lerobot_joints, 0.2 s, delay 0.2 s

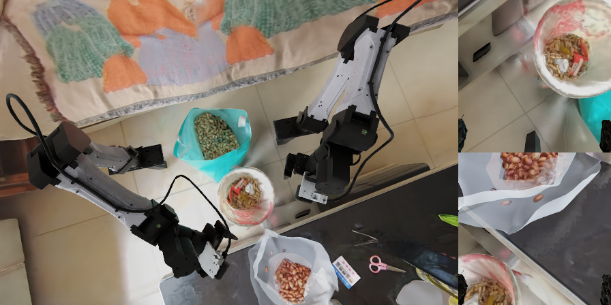R joints 34 89 57 -3 -13 -7, 352 -44 515, 54 63 -57, 75 -66 -3, 93. L joints -29 57 54 -63 0 -1, 195 221 518, 36 -20 -91, -49 -87 0, 93. Camera 148 7 1168, -12 3 -99, 20 98 0
{"right_j1.pos": 34.4, "right_j2.pos": 89.3, "right_j3.pos": 56.9, "right_j4.pos": -2.6, "right_j5.pos": -13.0, "right_j6.pos": -6.5, "right_grip.pos": 99, "left_j1.pos": -29.1, "left_j2.pos": 56.6, "left_j3.pos": 54.1, "left_j4.pos": -62.8, "left_j5.pos": 0.0, "left_j6.pos": -0.6, "left_grip.pos": 99}

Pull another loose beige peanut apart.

{"right_j1.pos": 33.6, "right_j2.pos": 86.0, "right_j3.pos": 56.7, "right_j4.pos": 0.5, "right_j5.pos": -15.3, "right_j6.pos": -7.9, "right_grip.pos": 100, "left_j1.pos": -29.1, "left_j2.pos": 56.6, "left_j3.pos": 54.1, "left_j4.pos": -62.8, "left_j5.pos": 0.0, "left_j6.pos": -0.6, "left_grip.pos": 100}
